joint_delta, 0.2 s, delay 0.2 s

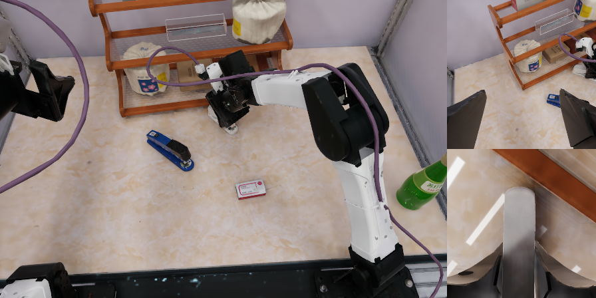R joints 28 128 90 -17 -6 -9, 459 -44 19, 45 38 -81, 63 -78 -1, 29. L joints 2 44 56 -16 19 10, 294 265 368, 95 -30 -9, -31 -94 -14, 89. Camera -128 -8 745, 56 -3 -83, -6 -100 0

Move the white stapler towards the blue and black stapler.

R500484520466499498471
